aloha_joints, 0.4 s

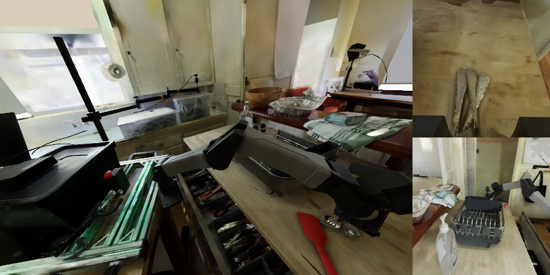R joints -50 155 133 -29 -34 -41, 459 -436 19, 77 -4 -64, 2 -100 8, 26. Camera 3 -467 452, 37 82 -43, 89 -45 -11
[-0.873, 2.705, 2.323, -0.504, -0.595, -0.709, 0.35]

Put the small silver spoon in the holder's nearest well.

[-0.873, 2.716, 2.323, -0.502, -0.596, -0.709, 0.35]
